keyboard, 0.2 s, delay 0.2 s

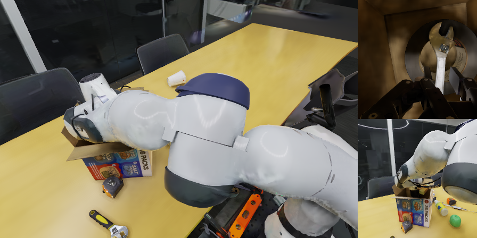R -227 682 563, 14 99 -1, -7 0 -100, 33. Camera 780, 0 67 74, 100 0 0

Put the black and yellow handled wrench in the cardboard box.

> r9 w1 x1
